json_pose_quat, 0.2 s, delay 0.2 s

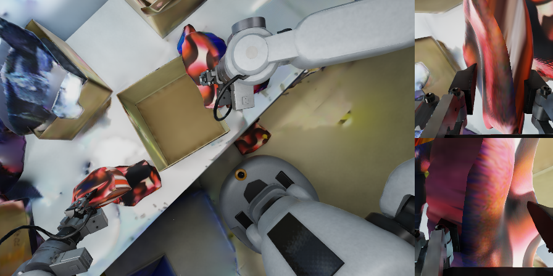R 523 -152 300, 30 4 -95, 53 82 21, 63. L 513 364 303, 36 -27 -89, -76 47 -45, 37. Camera 372 -6 926, 5 -1 -100, -69 -72 -3
{"right": {"position": [0.523, -0.152, 0.300], "rotation": [0.140, 0.291, 0.944, 0.066], "gripper": 0.063}, "left": {"position": [0.513, 0.364, 0.303], "rotation": [0.092, -0.471, 0.852, -0.211], "gripper": 0.037}}

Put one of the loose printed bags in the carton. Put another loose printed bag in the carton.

{"right": {"position": [0.523, -0.089, 0.291], "rotation": [0.143, 0.280, 0.948, 0.054], "gripper": 0.022}, "left": {"gripper": 0.000}}
